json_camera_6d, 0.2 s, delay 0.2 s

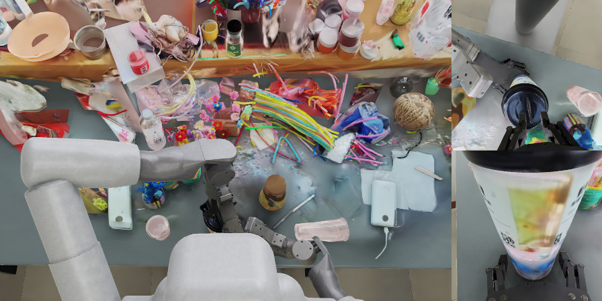R -4 237 1286, -88 -20 43, 36 -87 34, 72. L -19 168 1093, 0 56 83, -93 31 -20, 21. Camera 1315, 0 -36 -93
{"right": {"position": [-0.004, 0.237, 1.286], "rotation": [-0.304, -0.455, -0.837, 0.361, -0.868, 0.341], "gripper": 0.072}, "left": {"position": [-0.019, 0.168, 1.093], "rotation": [0.368, 0.771, -0.520, -0.930, 0.307, -0.203], "gripper": 0.021}}

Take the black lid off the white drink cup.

{"right": {"position": [-0.012, 0.236, 1.289], "rotation": [-0.302, -0.457, -0.836, 0.361, -0.867, 0.343], "gripper": 0.072}, "left": {"position": [-0.019, 0.168, 1.093], "rotation": [0.368, 0.770, -0.521, -0.930, 0.306, -0.204], "gripper": 0.022}}
